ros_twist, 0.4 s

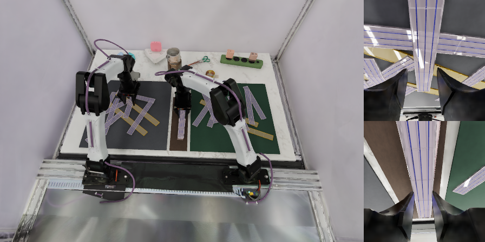R 299 -28 36, -2 -1 -100, -9 -100 1, 27. L 391 254 20, -3 2 -100, -16 -99 -1, 45. Camera -199 -35 866, 49 1 -87, 1 -100 -1

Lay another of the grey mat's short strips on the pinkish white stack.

right_twist: {linear: {x: 0.001, y: 0.002, z: -0.002}, angular: {x: 0.00, y: 0.00, z: 0.00}}
right_gripper: {position: 0.021}
left_twist: {linear: {x: -0.001, y: 0.000, z: 0.000}, angular: {x: 0.00, y: 0.00, z: 0.00}}
left_gripper: {position: 0.045}
